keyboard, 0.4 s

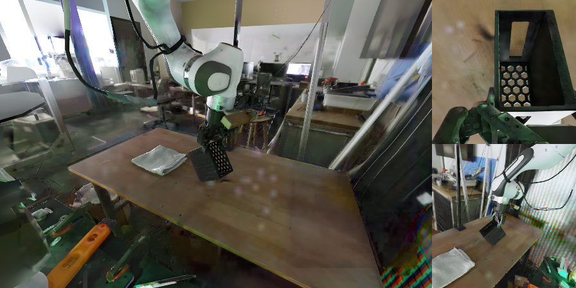R -7 310 575, -14 98 10, -70 -3 -71, 79. Camera 435, 1 45 89, 100 -3 0

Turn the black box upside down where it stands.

> d12 f17 s12 i11 j11 x40
